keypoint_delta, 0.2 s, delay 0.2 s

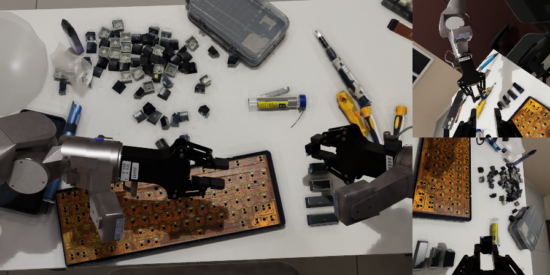R 173 984 251, -69 62 36, -12 -59 80, 17. L 17 923 196, 99 13 -9, -16 72 -68, 26. Camera 1084, 0 97 26, 100 0 0

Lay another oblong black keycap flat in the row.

R475485521568548480570577464 L499499497500499503500507498
